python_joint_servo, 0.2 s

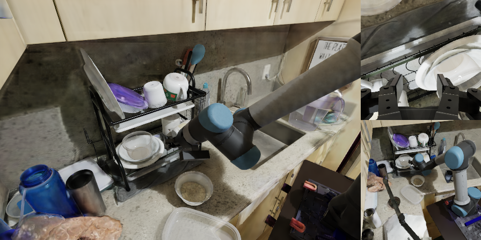R joints -152 -71 117 -174 -108 226, 528 350 194, 65 1 -76, 30 91 27, 43. Camera 103 652 632, 67 -52 -52, -62 -78 -1
arm.servo_j([-2.649, -1.234, 2.050, -3.035, -1.878, 3.946])
arm.gripper.move(0.043)

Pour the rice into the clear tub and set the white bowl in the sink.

arm.servo_j([-2.753, -1.420, 2.229, -2.934, -1.655, 3.906])
